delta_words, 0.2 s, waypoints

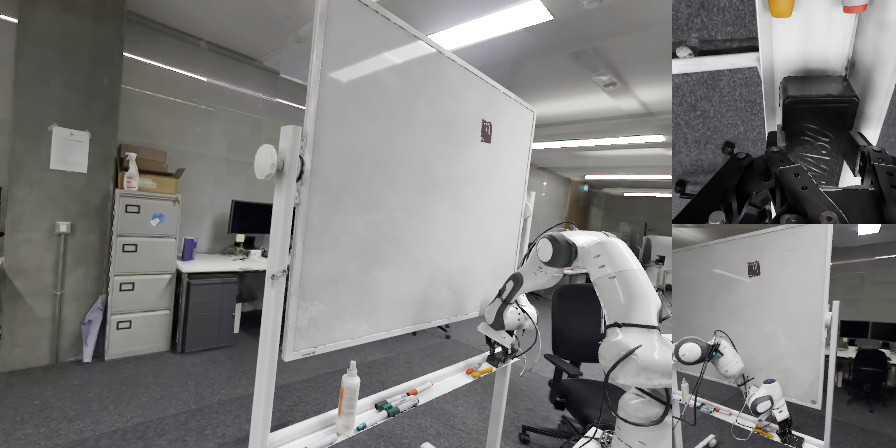R 749 559 1427, 8 95 29, -61 -18 77, 44. Camera 577, 1 5 100, 99 -12 0

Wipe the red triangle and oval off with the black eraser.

R right 0 tipaway 0 close 34
